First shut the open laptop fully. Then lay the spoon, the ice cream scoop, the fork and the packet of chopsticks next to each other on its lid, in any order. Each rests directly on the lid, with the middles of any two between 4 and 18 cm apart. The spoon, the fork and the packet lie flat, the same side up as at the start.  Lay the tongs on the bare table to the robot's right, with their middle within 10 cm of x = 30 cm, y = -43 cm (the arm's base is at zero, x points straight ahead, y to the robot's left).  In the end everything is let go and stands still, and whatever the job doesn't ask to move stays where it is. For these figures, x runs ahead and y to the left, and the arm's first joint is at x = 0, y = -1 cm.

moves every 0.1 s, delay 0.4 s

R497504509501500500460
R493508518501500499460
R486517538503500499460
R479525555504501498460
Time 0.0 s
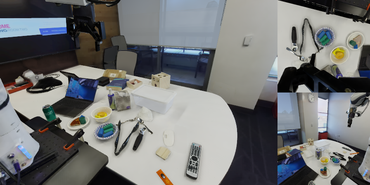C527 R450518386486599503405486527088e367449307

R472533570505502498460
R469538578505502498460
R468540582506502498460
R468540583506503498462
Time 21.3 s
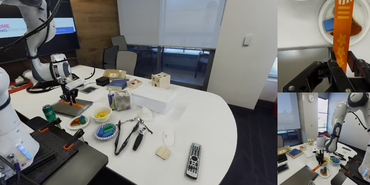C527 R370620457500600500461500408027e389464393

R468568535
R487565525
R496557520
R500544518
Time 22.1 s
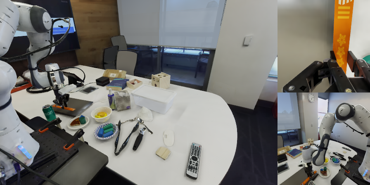C527 R345642472499600497467497406027e378486411

R498513512503499499490
R498512512503499499490
R499511511503500499490
R499510511503500499490
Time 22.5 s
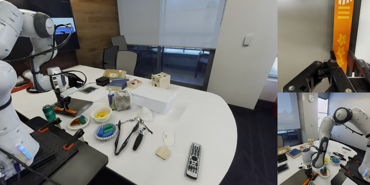C527 R346647473499600497467497406027e377490414

R499510510503500499490
R498510510503499499490
R498509510503499499490
R498508508
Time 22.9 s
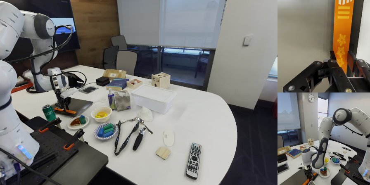C527 R345648474499600497467497406027e377491414

R499507507
R500506507
R500505506
R499503504
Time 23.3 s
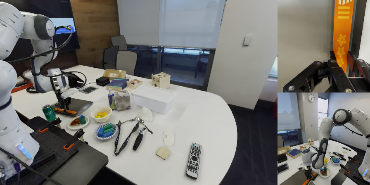C527 R345649474500600498467498406027e376492415

R499502502
hold
hold
hold
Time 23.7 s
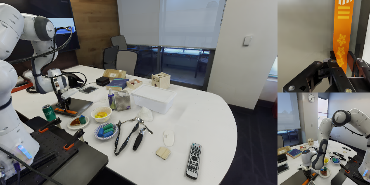C527 R345650476500600499468499405027e376493415

hold
R501499499500500500514
R501499499500500500512
R501498499500500500512
R500497499500500500505
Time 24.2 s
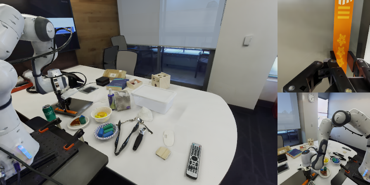C527 R345650476500600500468500405027e375494415

R500487498
R500478498
R509460493500506500493
R518443486500511500493
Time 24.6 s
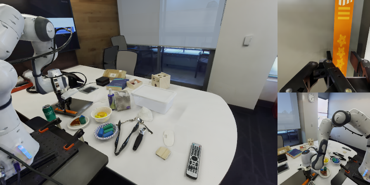C527 R345650477500600500467500405039e375494415

R536433470499518500500
R551429456498523501500
R564437443497527501500
R571446435497528501500
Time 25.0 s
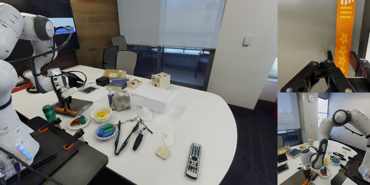C527 R346646478501600502464502407032e377489413

R573459432498529502500
R574470431499529502500
R573479432499530502500
R572485434500530501500
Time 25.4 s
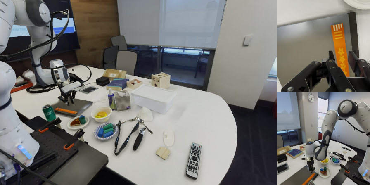C527 R364630471501600501443501418032e383475404

R571487437500529501500
R570488439500529501500
R570488440500529501500
R571488441500529501500
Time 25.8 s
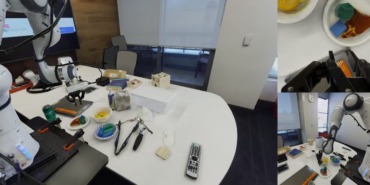C527 R388626456501600500421500438032e392466395

R570488442500529501500
R570489443501529501500
R569489445501528501500
R569490445501528501500
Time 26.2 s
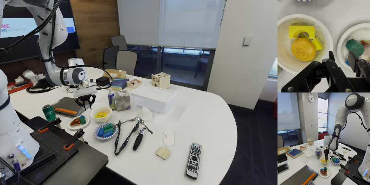C527 R413625441501600499407500464032e401463388

R569491445501527501500
R569491446501527501500
R570492448500526501500
R572494451500526501500
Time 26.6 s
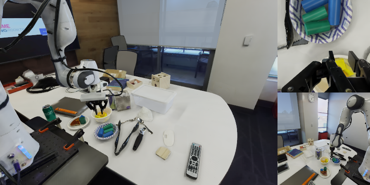C527 R436625426500600499400500495032e410462381

R567507455500524502500
R561522458500522503500
R543537470499514503500
R528547480499507504500
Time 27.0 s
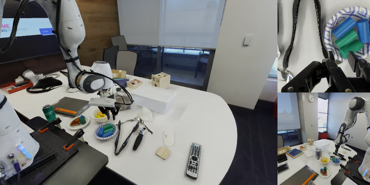C527 R460623411502600500403502524032e419462373

R513544492500502503500
R506538500
R503527502
R502518502
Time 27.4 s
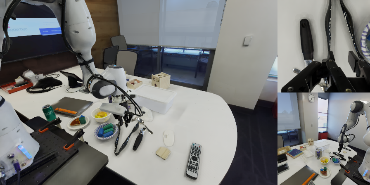C527 R477629400502600499409502542032e428467370

R501509501
R501504501
hold
hold
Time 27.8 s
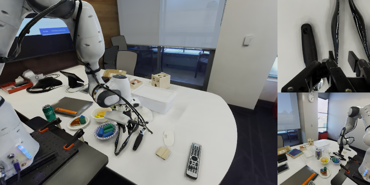C527 R478639399501600499410501543032e434475373

hold
R498500499
R498500500
R497500501
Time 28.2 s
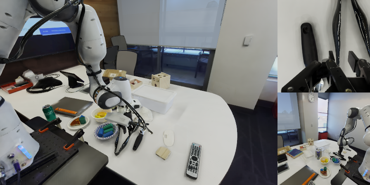C527 R479640400501600499410501543032e435477373

R497500501
R497500500
R498499500
hold
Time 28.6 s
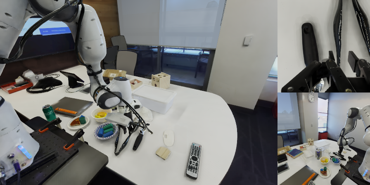C527 R479640399501600500409501542032e435477373

hold
hold
hold
hold
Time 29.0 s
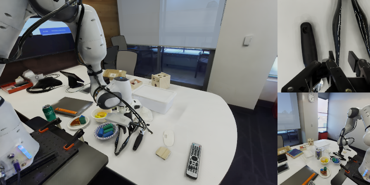C527 R479640400500600500409500542032e436477373

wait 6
R500508500
R501516501499499501500
R502525501
R504532502
R506532504
R508531505
R509525505
R510521505501499497500
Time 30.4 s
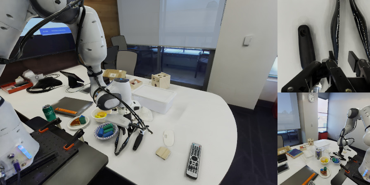C527 R477644399498600499409499542032e437479373

R510516505501499497500
R510514505501499497500
R510511505501499497500
R510509505501499497500
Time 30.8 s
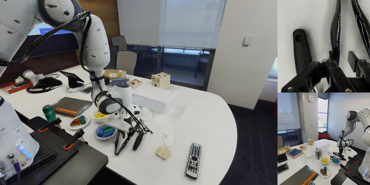C527 R477650399497600499409498542032e439484375

R509508504501499497500
R508507504501499497500
R508507504501499497500
R508507504501499497500
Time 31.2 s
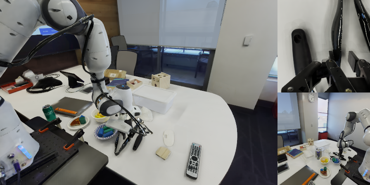C527 R477651399497600499409498542032e440485375

R507507503501499498468
R505505502500499498468
R503503501500499499472
R502501500500499499481
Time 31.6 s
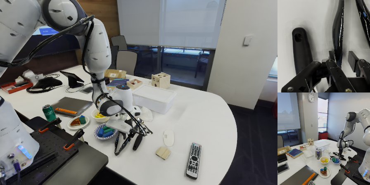C527 R478652400498600499409499542032e440486375

R501499499500499500490
R501499498500500500491
R500499498500500500491
R500499498
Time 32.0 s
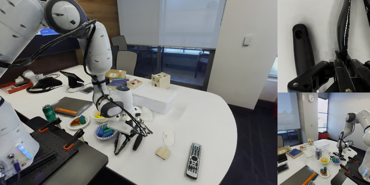C527 R479653400500600500409499541009e441488376

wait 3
R499489499
R499479499
R501458498
R502437496
R514424486499494501491
R525417475498487502491
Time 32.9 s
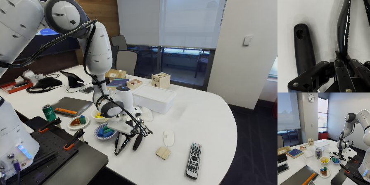C527 R479653400500600500409500541009e440486375

R542434462498477503491
R553454453499470503491
R556476443499465503491
R557491438499463503491
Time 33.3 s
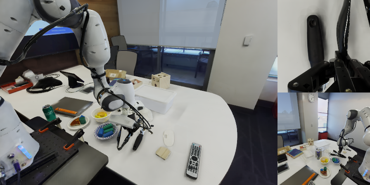C527 R487638400502600501407502537009e438478370

R546499432500462503491
R536503429500462503491
R525508434500465503491
R519511442500469503491
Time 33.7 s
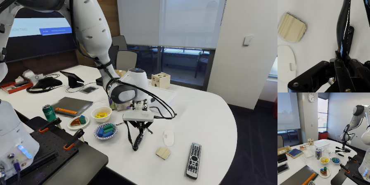C527 R504626383502600499400502505009e438472355

R512523463501474503491
R508535480501478503491
R505547496501486503491
R504554504501492502491
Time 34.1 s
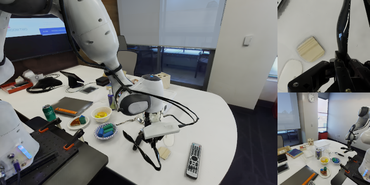C527 R515628360502600499405502470009e443475342

R505550508501496501491
R507544506
R508532504
R508523503
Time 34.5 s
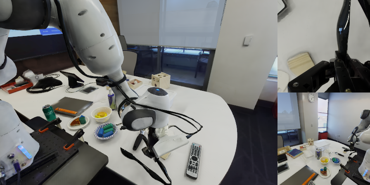C527 R516638353499600499411499454009e448483336

R508515502
R507511502
R506507502
R505506502
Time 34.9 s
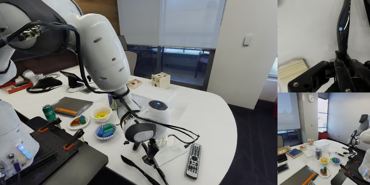C527 R516650354498600500412499453009e453492336

R504504502
R504502502
R504501502
R503501502
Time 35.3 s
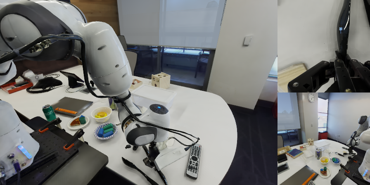C527 R517653354499600500412499453009e454495336

R502501502
R501501502
hold
hold
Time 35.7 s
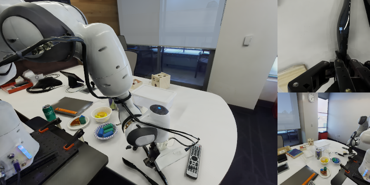C527 R517653354499600500412499452009e454495336

hold
hold
R500500499500501500515
R500499499500501500515
